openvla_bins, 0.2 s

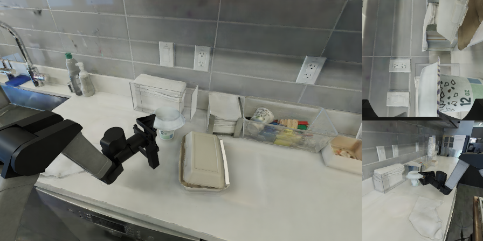R -106 3 723, 70 -49 52, 2 74 67, 50. Camera 564, 2 -79 -62

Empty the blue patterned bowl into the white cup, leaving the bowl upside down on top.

120 135 122 124 126 132 171
